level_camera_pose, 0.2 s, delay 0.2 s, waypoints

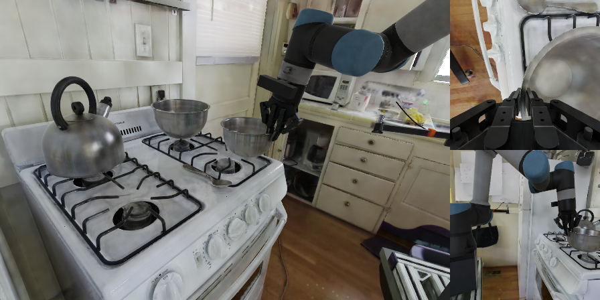R 147 212 587, -15 98 12, -71 -19 68, 7. Camera 340, 3 41 91, 100 -6 0
R537553397485598512429481568007

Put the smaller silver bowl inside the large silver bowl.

R534547398484598513429479567000
